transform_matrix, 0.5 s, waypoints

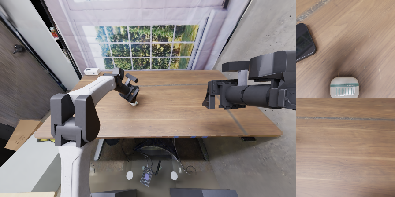R 337 -242 239, 74 3 -67, 4 -100 0, 74. L 539 158 61, 41 -41 -81, -70 -71 1, 73. Camera 87 37 547, 69 -1 -72, -2 -100 -1
right matrix: 0.666 0.038 0.745 0.337 0.028 -0.999 0.026 -0.242 0.745 0.003 -0.667 0.239; gripper: 0.074
left matrix: 0.582 -0.702 0.411 0.539 -0.567 -0.712 -0.413 0.158 0.583 0.007 -0.812 0.061; gripper: 0.073

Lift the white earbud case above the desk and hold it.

right matrix: 0.667 0.038 0.744 0.337 0.028 -0.999 0.026 -0.242 0.745 0.003 -0.667 0.239
left matrix: 0.609 -0.686 0.398 0.549 -0.566 -0.727 -0.389 0.153 0.556 0.011 -0.831 0.026
